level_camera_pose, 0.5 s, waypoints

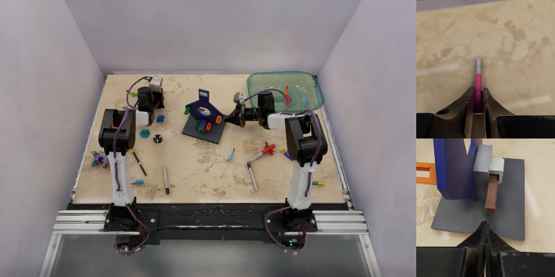R 85 881 586, -95 26 17, 18 3 98, 0. L -233 928 752, 18 37 91, 98 -1 -19, 12. Camera 954, 0 87 48, 100 0 0
R521720397405526517518503598000 L442732438518537591598499481012

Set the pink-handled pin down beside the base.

L441729439518534592598500481000
